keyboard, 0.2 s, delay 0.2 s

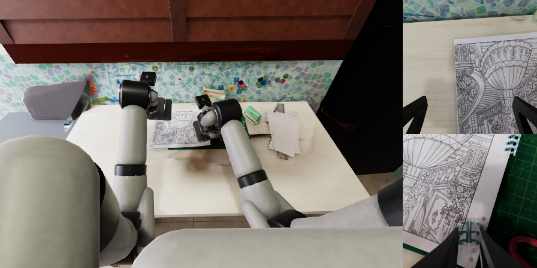R 10 503 496, -20 82 54, 94 0 34, 22. L -161 437 535, 5 74 67, 100 0 -7, 89. Base. Camera 542, 0 71 70, 100 1 0

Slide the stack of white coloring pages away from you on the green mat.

R> a3 f2 s1 x5 L> a1 s1
